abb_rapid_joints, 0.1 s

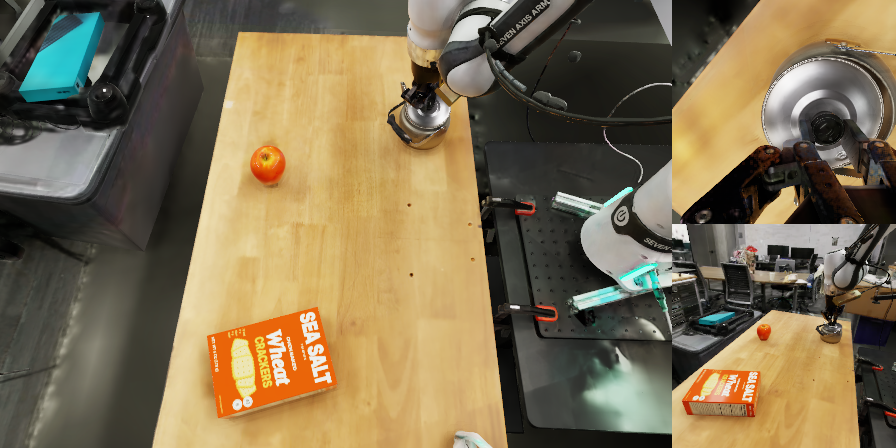R joints -10 12 -24 -143 -16 152 25, 365 -292 101, -14 -17 -98, 68 70 -22, 24. Camera 517 366 809, 3 -44 -90, -100 -6 0
MoveAbsJ [-10.1,12.2,-24.3,-142.6,-15.8,151.9,24.5], vmax, fine, tool0;
g_MoveTo 24.4;

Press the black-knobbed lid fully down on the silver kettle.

MoveAbsJ [-12.5,10.9,-23.1,-143.4,-11.1,152.7,19.5], vmax, fine, tool0;
g_MoveTo 0.3;
